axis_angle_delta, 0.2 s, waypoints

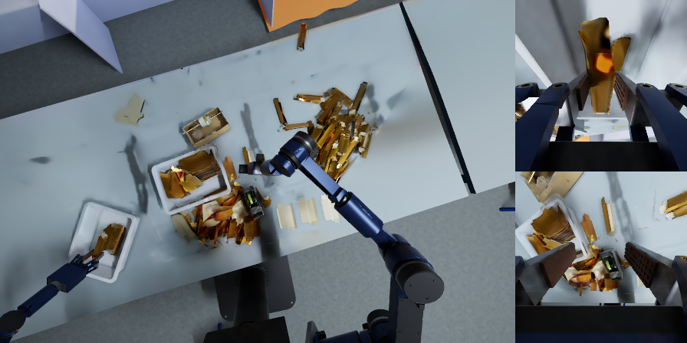R 583 -139 258, 9 23 -97, -22 -94 -24, 63. L 374 597 116, 32 -19 -93, 51 86 0, 31. Camera 515 -140 1133, 7 -2 -100, -20 -98 0

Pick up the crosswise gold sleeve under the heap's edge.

right position: 1.6 -4.6 -4.6; rotation: -0.11 0.25 -0.96 16.1; gripper: 6.4
left position: 0.0 0.0 0.0; rotation: -0.27 -0.93 0.26 0.1; gripper: 0.0
